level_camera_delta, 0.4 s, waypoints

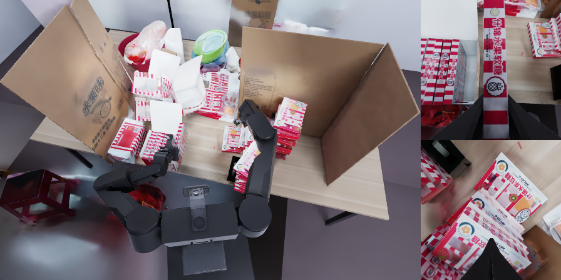R 189 1162 778, -11 99 -8, -56 0 83, 0. L -218 1094 576, 21 75 63, 97 -10 -20, 25. Camera 1390, -2 86 51, 100 2 0

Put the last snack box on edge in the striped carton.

R500500500500500500501 L466498500509500507490
